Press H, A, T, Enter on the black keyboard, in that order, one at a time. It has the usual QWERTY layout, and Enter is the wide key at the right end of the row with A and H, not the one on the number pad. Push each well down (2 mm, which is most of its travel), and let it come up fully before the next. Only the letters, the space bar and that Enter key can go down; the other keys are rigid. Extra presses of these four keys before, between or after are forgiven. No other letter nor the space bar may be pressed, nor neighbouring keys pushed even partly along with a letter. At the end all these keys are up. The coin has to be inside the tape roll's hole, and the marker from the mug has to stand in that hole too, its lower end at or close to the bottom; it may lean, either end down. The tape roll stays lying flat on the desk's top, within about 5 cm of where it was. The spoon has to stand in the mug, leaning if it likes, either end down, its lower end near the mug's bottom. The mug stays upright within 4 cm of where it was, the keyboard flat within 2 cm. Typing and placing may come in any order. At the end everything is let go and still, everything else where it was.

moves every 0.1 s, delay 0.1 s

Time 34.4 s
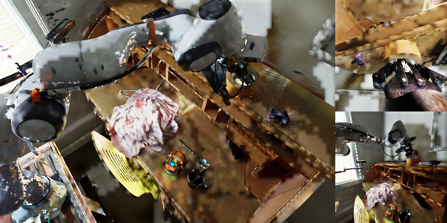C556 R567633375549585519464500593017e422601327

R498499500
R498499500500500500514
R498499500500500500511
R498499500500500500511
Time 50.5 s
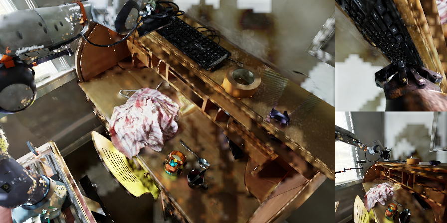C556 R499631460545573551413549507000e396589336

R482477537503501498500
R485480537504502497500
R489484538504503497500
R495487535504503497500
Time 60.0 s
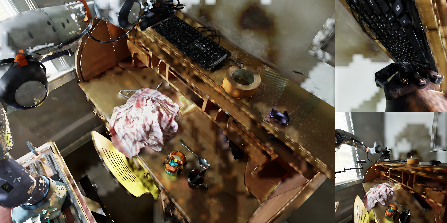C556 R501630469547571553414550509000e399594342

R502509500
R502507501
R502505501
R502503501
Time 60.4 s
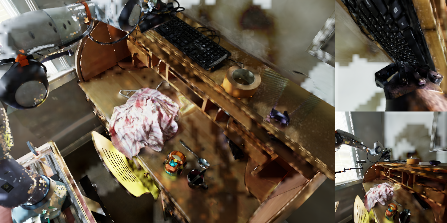C556 R501632469547571552414550509000e399594342

R502503501
R502503501
R502502501
R501502501
R501502501
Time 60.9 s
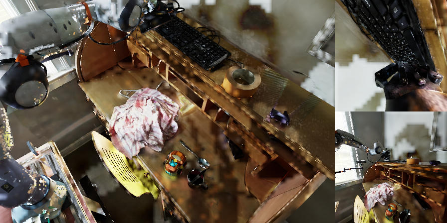C556 R501632469547571553414551509000e399594341

R501502501
R501502501
R501502501
R501502501
R501502501
R501502501
R501502501
R501500500
R501499500
R501495500
R501490500
R501485500
R501480500
R502478497
R504477494
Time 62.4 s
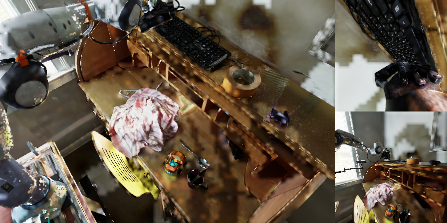C556 R501631469548570553414551509000e399594341

R510481482
R515484471
R519487461
R518489455
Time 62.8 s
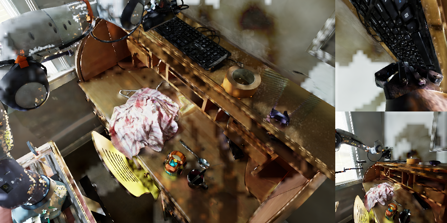C556 R506628465549570553415551510000e400593340

R510490460
R507491460
R506491460
R504491464
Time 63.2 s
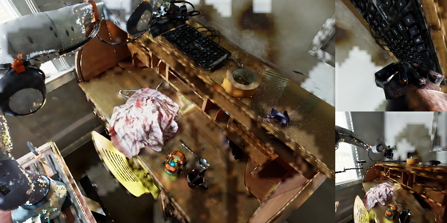C556 R514628454549571552415551510000e402591336

R504491466
R502492470
R500492474
R499492477
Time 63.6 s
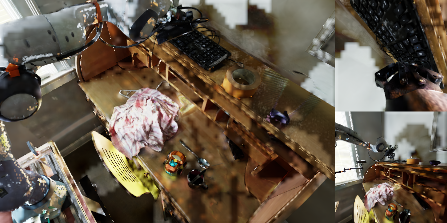C556 R519628444548571551414551510000e402589332

R496491483
R495493486
R494494488
R494495489
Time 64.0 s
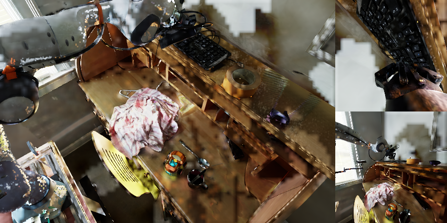C556 R522629440548571551414551510000e402588330

R494495489
R494494490
R492494492
R491494493
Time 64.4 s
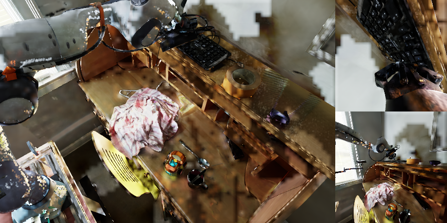C556 R523631438548571551414551510000e402588329

R490493495
R491492495
R491491495
R491491495
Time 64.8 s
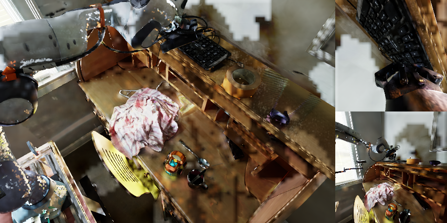C556 R523631438548571552414551510000e402588329

R491491495
R491491495
R492492496
R494494497
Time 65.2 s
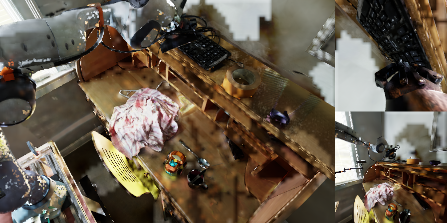C556 R522630437548571552414551510000e401587328

R496496498
hold
hold
R502502501
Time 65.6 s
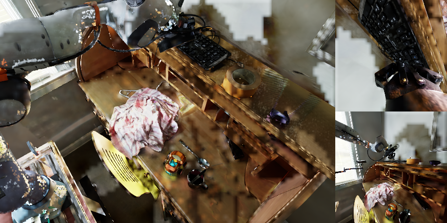C556 R520629436547570553414551509000e400586327

R502501501
R502501501
R502500502
R502500502
R502500502
R502500502
R502500502
R502502502
R502504502
R503507502
R503509502
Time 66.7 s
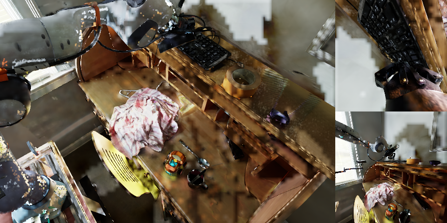C556 R520630436547571553414550509000e400586327

R503507502
R503506502
R503505502
R503504502
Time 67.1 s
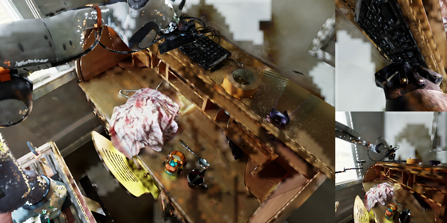C556 R520632436547571552414550509000e400586327

R503503502
R502503502
R502502501
R502502501
R502502501
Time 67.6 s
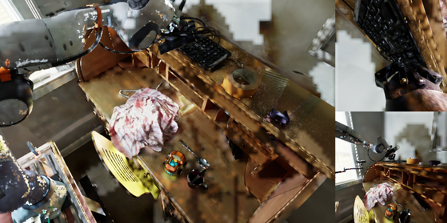C556 R520632437547571552414550509000e400587328

R502502501
R501502500
R500502500
R500502499
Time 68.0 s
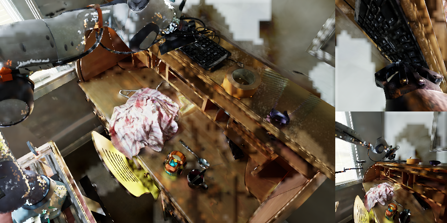C556 R521632437547570553414551509000e401587328

R500502499
R500502499
R500502499
R500502499
R500501499
R500500499
R500496499
R500492499
R500487499
R500481499
R499475499
R498471500
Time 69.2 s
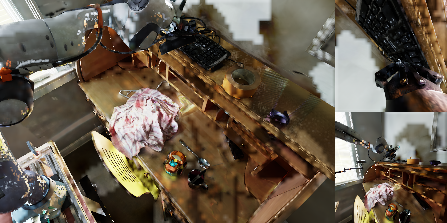C556 R521631437548570553414551510000e401587328

R496471494500501502500
R493472488499501503500
R487477474499503505500
R481480463499505507500
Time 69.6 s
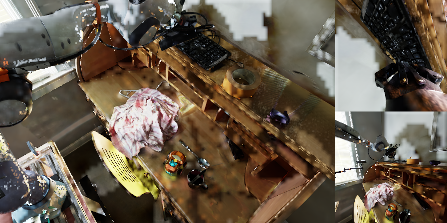C556 R521626436547571553414550509000e400586327

R476486455499506509500
R471492449500507510500
R469495448500507511500
R468498447500507511500
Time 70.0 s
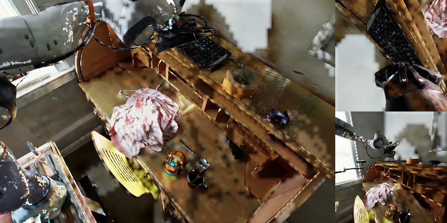C556 R518625425544574550411545511000e396582321

R467498447500507511500
R467499447500508511500
R473497460501507508500
R474497460501507508500
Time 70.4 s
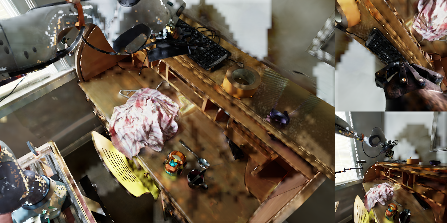C556 R512626412540579547408537515000e389578314

R474499458501507509500
R474500453500507510500
R478503449500508511500
R481506447501508511500
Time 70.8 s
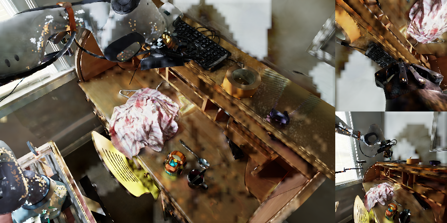C556 R507629401536582545407531519000e384576308

R485507451501508510500
R491511454501507510500
R496514457501507509500
R500515459501506509500
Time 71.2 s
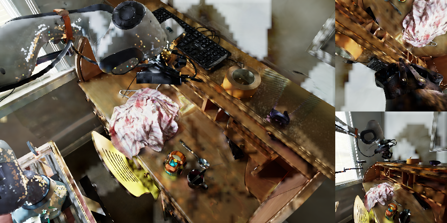C556 R506634387531585542406522525000e381575303

R504517460500505508500
R507518461500505508500
R511519462500505508500
R509512473500503506500
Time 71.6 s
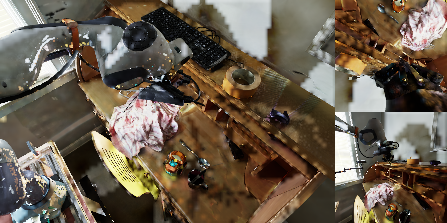C556 R508642375526588540406514531000e381575302

R512513474500503506500
R513515473500503506500
R516518469500504507500
R514512475500503506500
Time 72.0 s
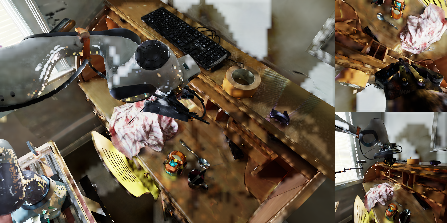C556 R511649366522590539406509534000e384576302

R515512474500504506500
R516512474500504506500
R519515470500504507500
R517509476500503505500
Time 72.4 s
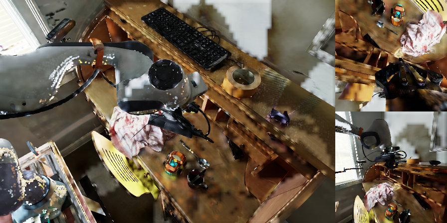C556 R514656358518591538407503538000e388577303

R518511475500503506500
R519512474500503506500
R521515470499504507500
R518510476499503505500
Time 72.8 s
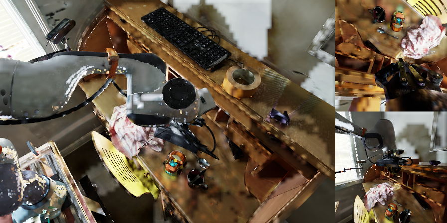C556 R517663349514592537409498541000e393578305

R519511475499503506500
R520512474500503506500
R522515470500504507500
R519510476499503505500
